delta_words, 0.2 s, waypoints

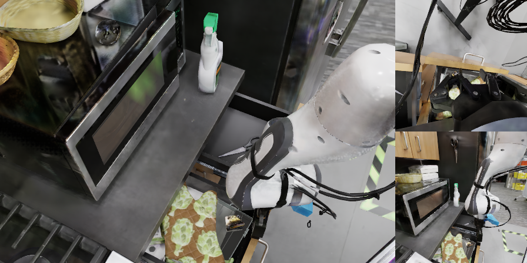R 154 979 352, -7 96 -28, -22 -29 -93, 56. Camera 964, 0 83 55, 100 0 0

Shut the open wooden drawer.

R right 31 down 1 near 30 tipnear 6 cw 8 close 1
